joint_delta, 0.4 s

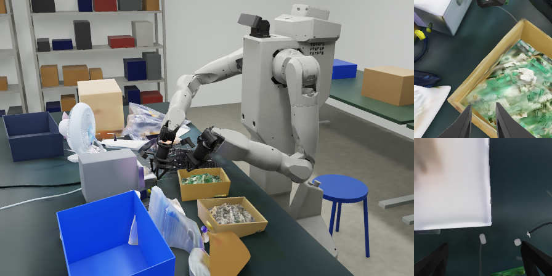R joints -58 -42 91 96 -121 -24 -58, 571 -111 34, 33 2 -95, 6 -100 0, 73. L joints -4 7 -5 -119 -58 44 93, 464 106 140, 27 -50 -82, -87 -49 1, 24. Camera 966 1699 892, -32 -88 -34, -94 34 0

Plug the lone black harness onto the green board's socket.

R497504517493503506508480 L500500500500500500500501
